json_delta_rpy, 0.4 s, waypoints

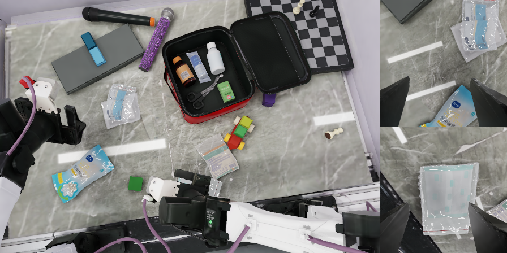R 102 6 40, 26 34 -90, 91 -39 12, 84. L 341 304 133, 64 -22 -73, -31 -95 1, 85. Camera 146 -5 767, 20 -2 -98, -14 -99 -1

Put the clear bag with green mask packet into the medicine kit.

{"right": {"position": {"x": 13.8, "y": -5.5, "z": -16.4}, "rotation": {"roll": -0.8, "pitch": -0.9, "yaw": -0.8}, "grip": 1.00}, "left": {"position": {"x": 66.2, "y": -117.9, "z": -53.6}, "rotation": {"roll": 0.3, "pitch": -0.7, "yaw": 3.1}}}
